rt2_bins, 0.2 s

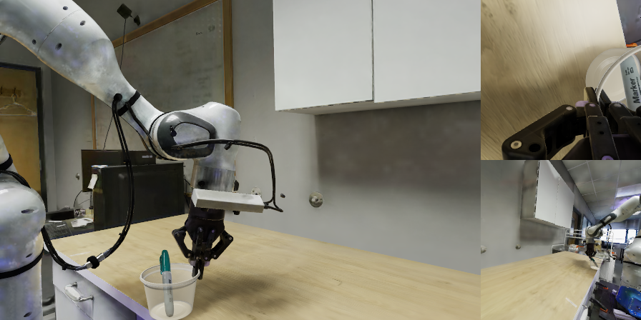R 295 -178 70, -17 7 -98, -90 38 19, 6. Camera -121 -703 327, 72 69 -4, 69 -72 -2

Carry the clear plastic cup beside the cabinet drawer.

0 128 128 130 128 128 128 255
